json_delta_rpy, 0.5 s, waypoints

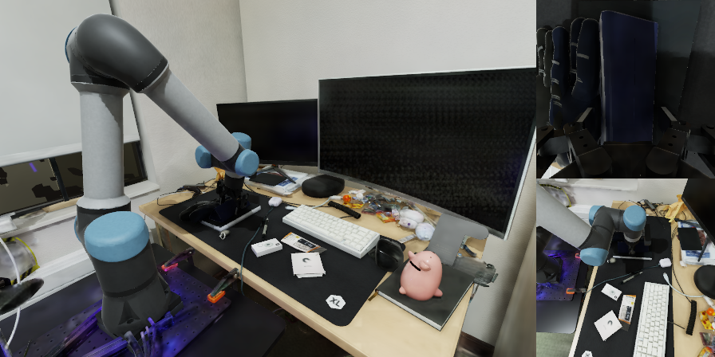R 468 89 54, 1 31 -95, -4 -95 -31, 70. Camera -249 -547 506, 80 50 -34, 51 -86 -6

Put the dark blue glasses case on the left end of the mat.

{"arm": {"position": {"x": -0.4, "y": 0.1, "z": -9.0}, "rotation": {"roll": 0.1, "pitch": 0.1, "yaw": 0.1}, "grip": 0.83}}
